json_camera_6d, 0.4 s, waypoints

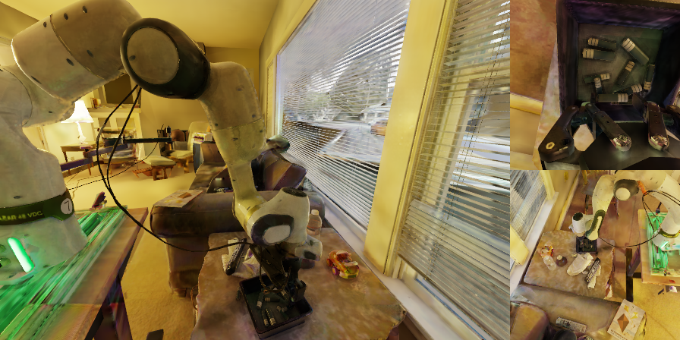R 95 384 618, -2 96 29, -43 -27 86, 62. Camera 587, 2 -96 -28
{"arm": {"position": [0.095, 0.384, 0.618], "rotation": [-0.902, 0.106, -0.419, -0.432, -0.265, 0.862], "gripper": 0.062}}

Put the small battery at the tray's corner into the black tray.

{"arm": {"position": [0.069, 0.313, 0.603], "rotation": [-0.970, 0.068, -0.233, -0.243, -0.278, 0.929], "gripper": 0.057}}
